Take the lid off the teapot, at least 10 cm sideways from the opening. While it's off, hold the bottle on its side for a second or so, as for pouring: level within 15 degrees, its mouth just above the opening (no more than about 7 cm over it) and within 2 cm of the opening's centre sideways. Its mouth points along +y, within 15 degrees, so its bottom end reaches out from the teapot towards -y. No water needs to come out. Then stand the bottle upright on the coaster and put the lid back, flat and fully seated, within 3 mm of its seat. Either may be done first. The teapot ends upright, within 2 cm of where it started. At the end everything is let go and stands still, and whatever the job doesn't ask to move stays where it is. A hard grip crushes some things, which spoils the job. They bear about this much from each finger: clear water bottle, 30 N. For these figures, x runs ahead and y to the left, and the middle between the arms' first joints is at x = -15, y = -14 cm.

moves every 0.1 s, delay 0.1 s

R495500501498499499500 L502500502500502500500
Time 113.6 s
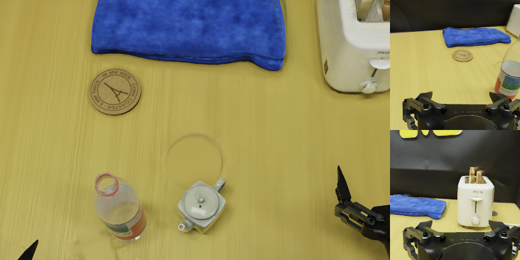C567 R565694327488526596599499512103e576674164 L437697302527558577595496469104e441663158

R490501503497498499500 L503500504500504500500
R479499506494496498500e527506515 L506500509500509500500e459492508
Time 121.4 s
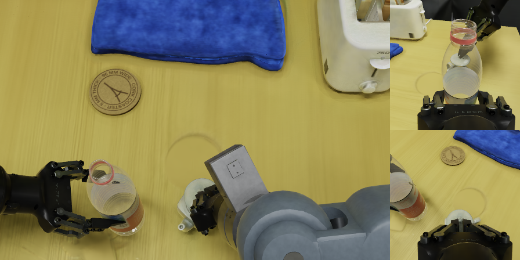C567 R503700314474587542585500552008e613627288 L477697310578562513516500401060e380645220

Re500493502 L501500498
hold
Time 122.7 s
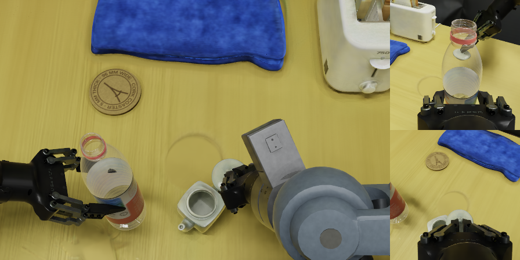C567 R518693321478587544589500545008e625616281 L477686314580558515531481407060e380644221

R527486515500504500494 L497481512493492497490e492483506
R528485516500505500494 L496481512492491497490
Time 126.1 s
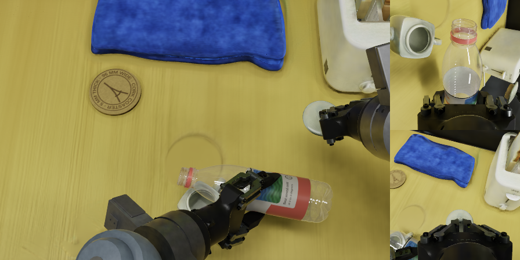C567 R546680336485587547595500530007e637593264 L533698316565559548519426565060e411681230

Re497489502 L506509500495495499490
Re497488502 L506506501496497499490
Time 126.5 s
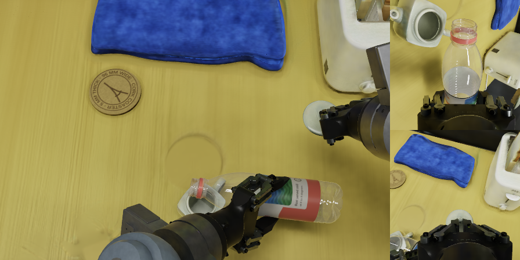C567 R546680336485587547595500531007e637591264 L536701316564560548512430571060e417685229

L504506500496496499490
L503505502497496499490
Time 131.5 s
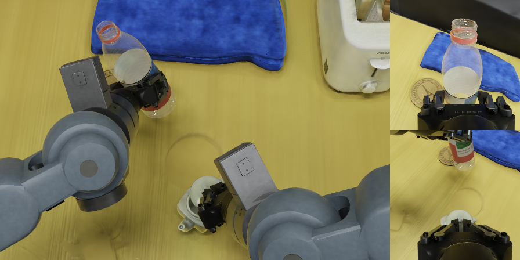C567 R505702315474587543585500552007e607599295 L481696364511569571596475509060e394651263

R495507497 L479506515504504510490
R498508499 L482506513503503509490
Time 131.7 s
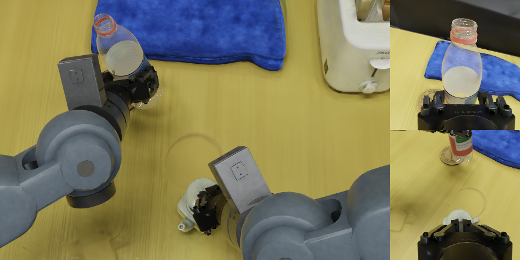C567 R504704314474587543585500552007e605600296 L476698368507567574599484504060e392649263

R499509500 L481505516506505510490
R499508499 L480506513504503508490
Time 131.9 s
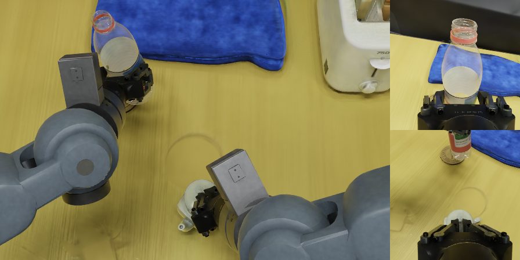C567 R504706314474587543585500552007e604602296 L472699371506565576600491501060e391648262

R500507500 L485509509502502507490
R500508501 L489508509503503506490e500503497
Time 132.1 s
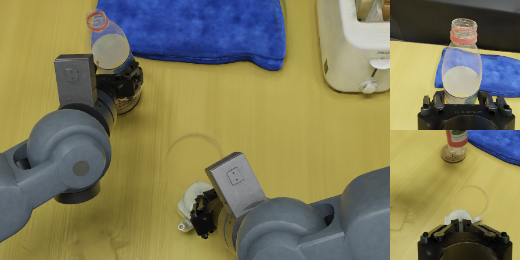C567 R503706314474587543585500552007e604602296 L470700373504563577600494499060e391648262

R501508500 L490510507502502505490e500504496
R500505500 L493508504
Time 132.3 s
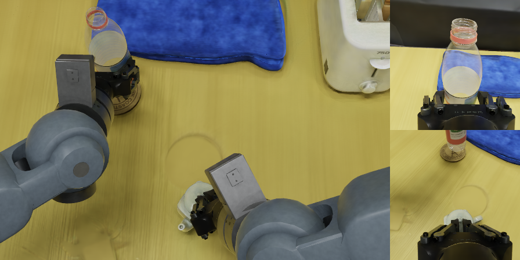C567 R504708314474587543585500552007e604603297 L468702374503562578600498498060e391649261

R500505500 L497507502
R500505500 L498507501500501501490
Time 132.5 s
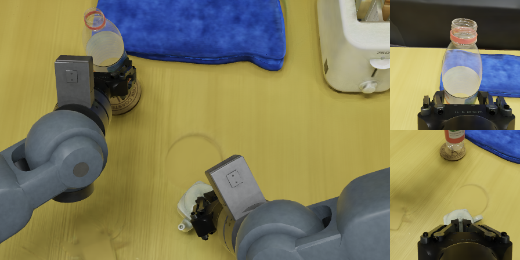C567 R504709314474587543585500552007e603604297 L467703375503562578600498497060e391649261

R500505500 L498508500
R500504500 L497507500
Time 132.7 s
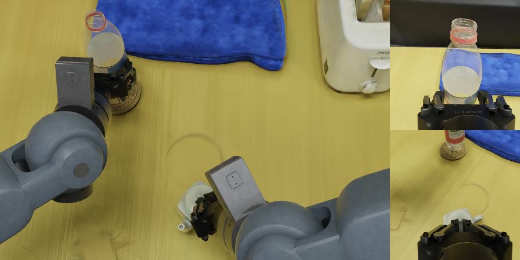C567 R504710314474587543585500552007e603604297 L467704375503562578600499497060e391649261

R500503500e502506499 L497506500
R500503500e502506499 L498506500
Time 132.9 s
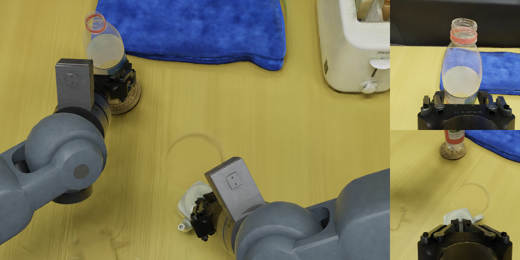C567 R503710314474587542585500553007e603605297 L467706375503562578600499497060e391649261

R501503501 L499506500
R501502501 L500505500
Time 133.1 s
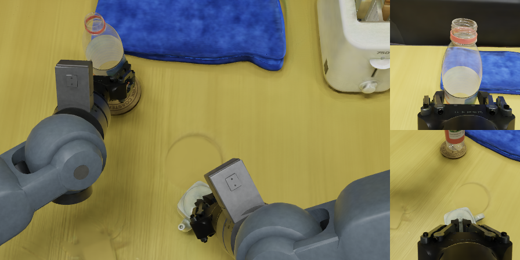C567 R503711314474587543585500552007e604606297 L467707375503562578600499497060e391649261

L500503500
L499502499
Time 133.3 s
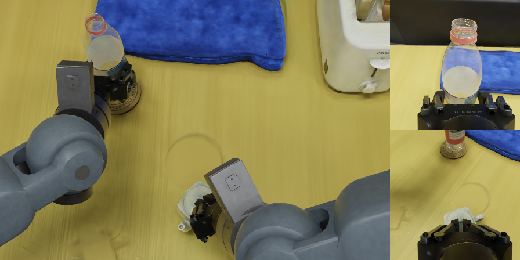C567 R503711314474587542585500552007e604606297 L467707375503562579600499497060e391650261

L499502499
L499502499
L499502499
L499502499
L499502499
L499502499
L499502499
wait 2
R500500500499500500525 L500501499500500501540
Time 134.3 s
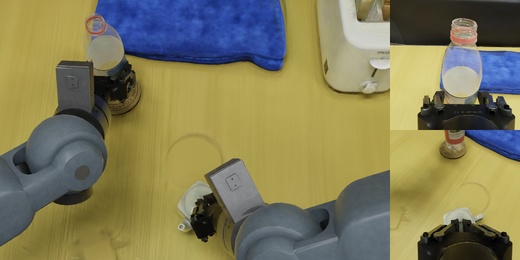C567 R504711314474587543585500552007e604606297 L467707375503562579600499497060e391650261

R500500500499500500525 L500501499500500501540
R500500500500500500520 L500499501501500500535
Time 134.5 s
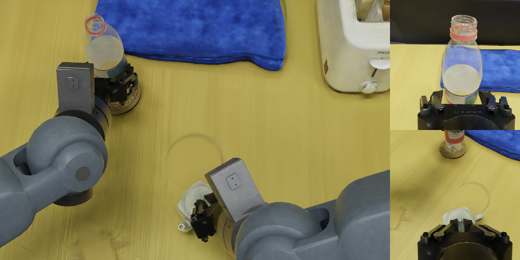C567 R504711314474587542585500552025e604606297 L467708374503563578600500497087e391650261

R499500500500499500506 L501496502501500500516
L501497502501500500505
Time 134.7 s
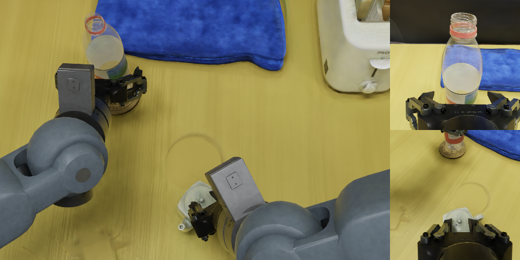C567 R504711314474587542585500552030e604606297 L467708375503562578600500497102e391650260

L501498501
L501498501
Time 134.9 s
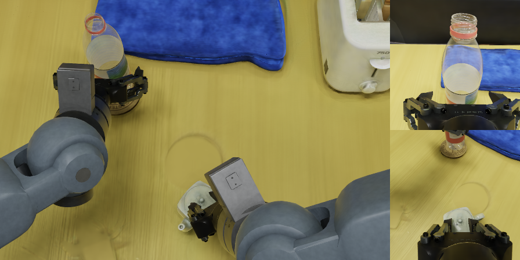C567 R504711314474587542585500553030e604606297 L467708375503562578600500497103e391650260

hold
hold
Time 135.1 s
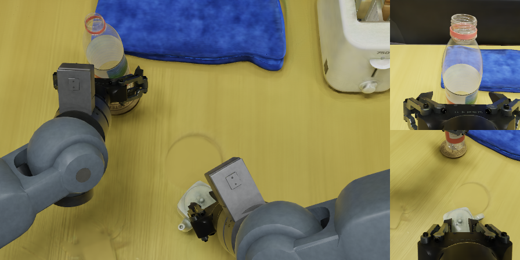C567 R504711314474587542585500553030e604606297 L467708375503562579600500497103e391650260

hold
R502495497 L500493492
R503489495 L500486485
R505481490 L499478473
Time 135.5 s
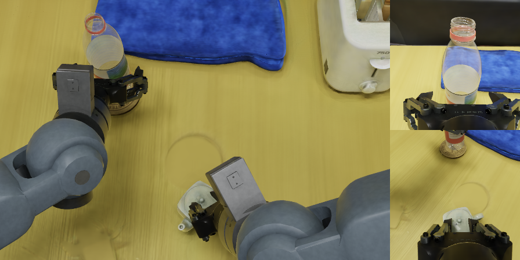C567 R504709313474587542585500553030e605604296 L466705372502561579600500497103e390648259

R506476487 L500472465
R506474486 L501468463
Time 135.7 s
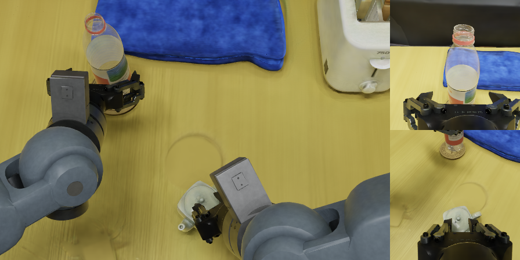C567 R506705311474587542585500552030e607602295 L465699366502562579600500497103e387645256

R506474486 L502467466
R506474486e514494491 L502474478e493495489
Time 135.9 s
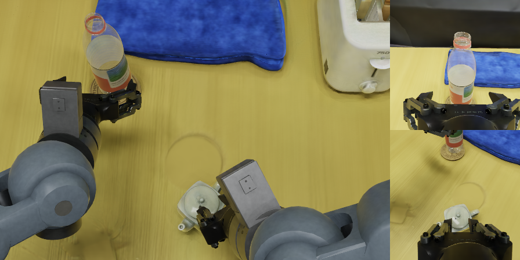C567 R507700308474587542585500552030e609599293 L465693359502562579600500497103e384643253

R506474486e514495490 L503481489e498500494
R503482490 L501492495
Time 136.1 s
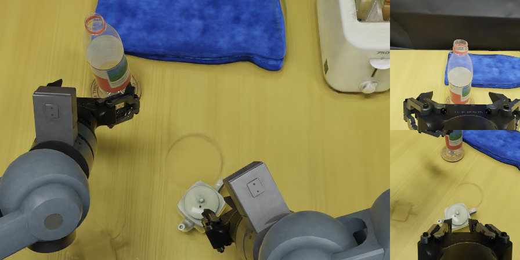C567 R509695306474587542585500552030e612598291 L466688357503561579600500497103e383642252

R501490495 L500497498
R502494496
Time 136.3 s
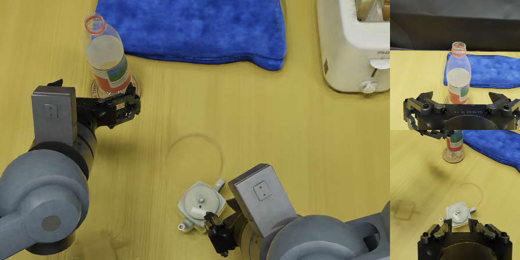C567 R509692305474587542585500553030e613597290 L466688356503561579600499497103e383642252

R502494496
R501494497
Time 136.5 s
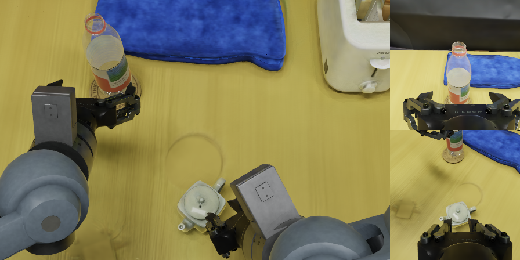C567 R510691304474587542585500553030e614596290 L466688356503561579600499497103e383642252

R500496498
hold
